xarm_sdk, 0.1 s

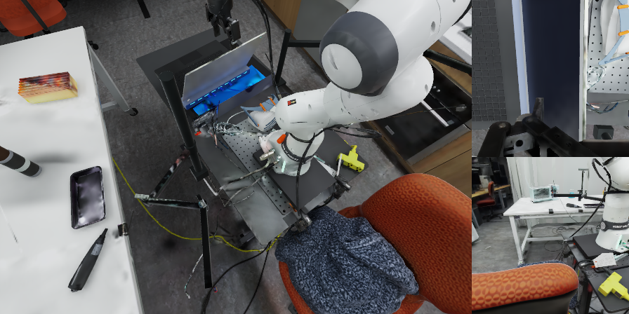R 58 -399 344, -8 2 -100, -5 100 2, 88. Camera 425 199 847, -26 -37 -89, -82 57 0
arm.set_servo_cartesian([57.8, -399.0, 343.7, 178.8, -4.6, -177.1])
arm.set_gripper_position(846)

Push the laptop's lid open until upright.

arm.set_servo_cartesian([55.6, -410.1, 273.5, 180.1, -4.5, -175.7])
arm.set_gripper_position(850)
